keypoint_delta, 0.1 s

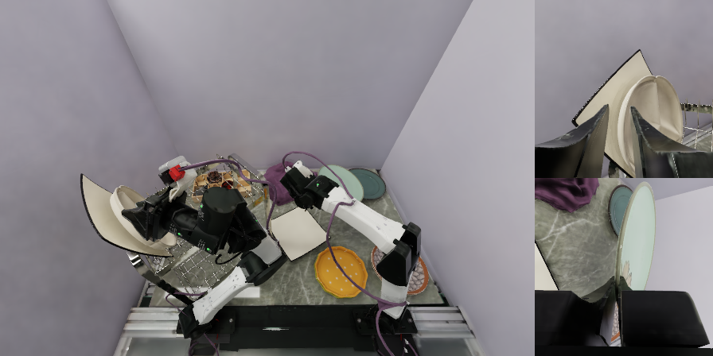R 201 595 480, 44 46 77, 60 -79 13, 6. L -276 332 226, -89 -27 37, 26 36 90, 28. Camera 880, -2 74 67, 100 3 0

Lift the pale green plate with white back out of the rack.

R545564520567483462553488458 L504500505505495504508491516
